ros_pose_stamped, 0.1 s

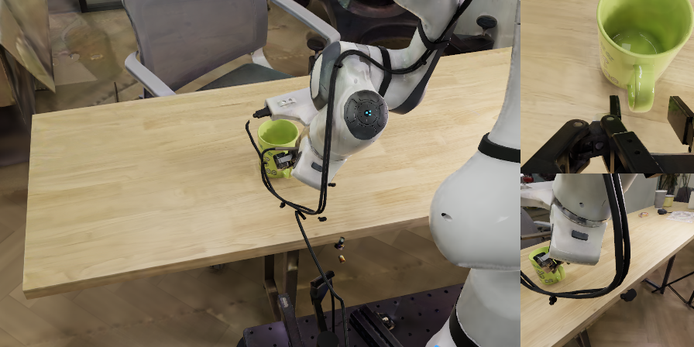R 497 122 90, 60 11 -79, 18 -98 0, 40. Camera -330 395 920, 69 -17 -71, -24 -97 0
pose: {position: {x: 0.4968, y: 0.1220, z: 0.0896}, orientation: {x: -0.943, y: -0.086, z: -0.321, w: 0.029}}
gripper: {position: 0.0402}

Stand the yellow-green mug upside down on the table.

pose: {position: {x: 0.5100, y: 0.1213, z: 0.0531}, orientation: {x: -0.942, y: -0.081, z: -0.325, w: 0.027}}
gripper: {position: 0.0395}
